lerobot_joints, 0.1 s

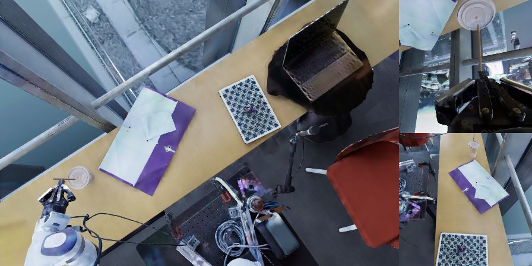R joints 74 57 -47 -90 -31 150 102, 690 381 282, 74 -34 -58, 43 90 1, 2. Camera 425 -52 1430, 12 -10 -99, -54 -84 1
{"j1.pos": 74.2, "j2.pos": 57.3, "j3.pos": -46.7, "j4.pos": -90.3, "j5.pos": -31.0, "j6.pos": 150.1, "j7.pos": 101.7, "grip.pos": 3}

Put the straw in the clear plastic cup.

{"j1.pos": 73.7, "j2.pos": 57.9, "j3.pos": -46.4, "j4.pos": -89.7, "j5.pos": -31.6, "j6.pos": 149.3, "j7.pos": 101.9, "grip.pos": 0}
